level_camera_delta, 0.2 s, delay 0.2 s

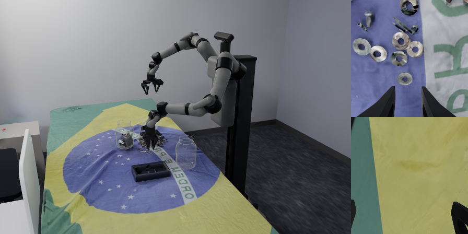R -172 632 2250, 0 100 1, -71 1 -71, 89. L -139 789 1656, 1 100 0, 91 -1 41, 24. Camera 822, 0 34 94, 100 0 0

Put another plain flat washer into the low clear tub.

R500500500500500500500 L497499500500498501501
